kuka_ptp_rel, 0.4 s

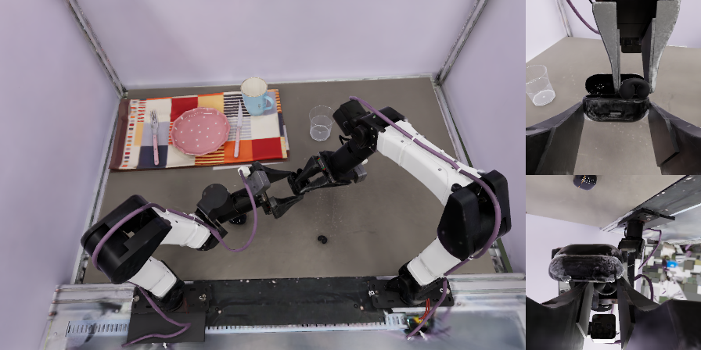R joints 27 90 77 -66 -39 98, 220 -43 203, -18 63 -76, -93 -35 -7, 26. L joints -45 86 20 76 25 1, 229 -16 184, 35 -93 13, -93 -36 -7, 67. Camera -179 29 951, 50 3 -87, -1 -100 -5

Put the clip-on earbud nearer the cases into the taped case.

R: PTP_REL {A1 -0.23, A2 -0.36, A3 -0.41, A4 0.57, A5 -0.21, A6 -0.52}
R: GRIP(41.3)
L: PTP_REL {A1 -0.03, A2 0.07, A3 0.05, A4 -0.42, A5 -0.14, A6 -0.11}
L: GRIP(26.6)
